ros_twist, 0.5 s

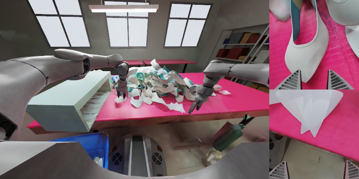R 235 -487 70, -1 2 -100, 41 -91 -2, 99. L 390 160 103, 25 17 -95, -21 -95 -23, 47. Base. Camera -238 23 559, 87 0 -50, 0 -100 0

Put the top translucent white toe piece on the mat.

right_twist: {linear: {x: 0.000, y: 0.000, z: 0.000}, angular: {x: 0.00, y: 0.00, z: 0.00}}
right_gripper: {position: 0.099}
left_twist: {linear: {x: 0.000, y: 0.000, z: 0.000}, angular: {x: 0.00, y: 0.00, z: 0.00}}
left_gripper: {position: 0.046}
cmd_vel: {linear: {x: 0.048, y: 0.014}, angular: {z: -0.004}}
